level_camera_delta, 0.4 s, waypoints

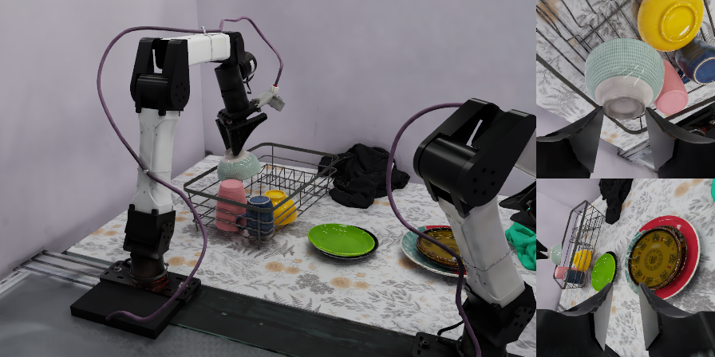R 456 398 826, -14 26 95, 66 75 -11, 32. L -82 389 1148, 23 97 8, 40 -2 -92, 50. Camera 579, 0 38 92, 100 0 0

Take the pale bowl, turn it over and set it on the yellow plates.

R494489505501497504501 L532438475495506471456
